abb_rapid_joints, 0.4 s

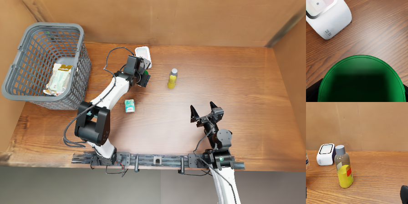R joints 8 1 1 -3 -8 6, 241 -196 198, 97 26 -4, 25 -96 -12, 98. L joints -17 100 71 -25 4 9, 431 100 141, 54 -24 -80, -46 -89 -5, 67. Camera -41 38 943, 37 0 -93, 2 -100 1
T_ROB_R: MoveAbsJ [7.6,1.3,0.6,-2.8,-7.6,6.0], vmax, fine, tool0;
T_ROB_R: g_MoveTo 98.2;
T_ROB_L: MoveAbsJ [-17.0,100.4,71.2,-24.6,3.6,8.9], vmax, fine, tool0;
T_ROB_L: g_MoveTo 67.2;

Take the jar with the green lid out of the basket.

T_ROB_L: MoveAbsJ [-21.2,107.5,70.9,-15.4,4.8,6.5], vmax, fine, tool0;
T_ROB_L: g_MoveTo 60.1;
